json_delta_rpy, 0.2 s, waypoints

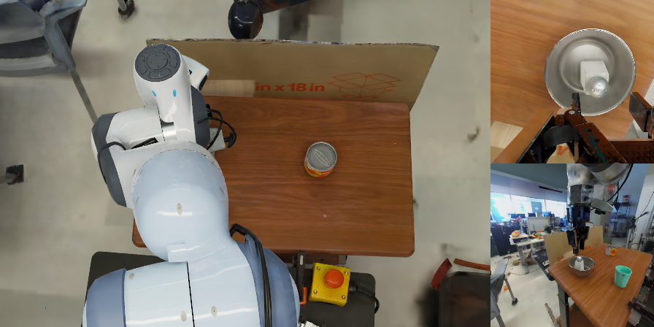R 567 161 114, 0 0 -100, -38 92 0, 53. Camera 185 -20 1291, 28 3 -96, 12 -99 0

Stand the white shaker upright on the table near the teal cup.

{"arm": {"position": {"x": 0.0, "y": 0.0, "z": -20.0}, "rotation": {"roll": -0.4, "pitch": 0.0, "yaw": 0.1}}}
